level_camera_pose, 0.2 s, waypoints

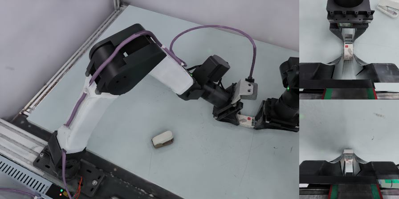R 343 687 391, 0 100 -1, -29 -1 -96, 27. L 277 683 411, 85 46 -25, -28 -1 -96, 31. Camera 704, 0 82 57, 100 0 0
R586672348500600499471499404027 L569671353585546475472499404031

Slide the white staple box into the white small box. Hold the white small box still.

R586672348500600500471499404040 L569671353585546475472499404029
